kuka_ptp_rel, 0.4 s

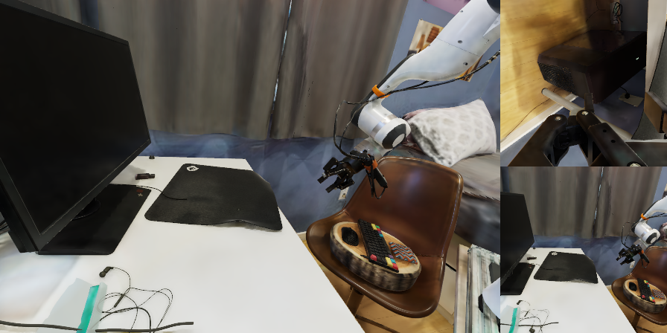R joints -46 29 14 -127 66 141 -52, 509 -192 56, 44 49 -75, 48 58 66, 54. Camera 214 593 398, 62 -70 -36, -71 -69 12

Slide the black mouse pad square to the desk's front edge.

PTP_REL {A1 -6.90, A2 24.01, A3 8.18, A4 12.78, A5 17.23, A6 -13.92, A7 -17.69}
GRIP(53.8)
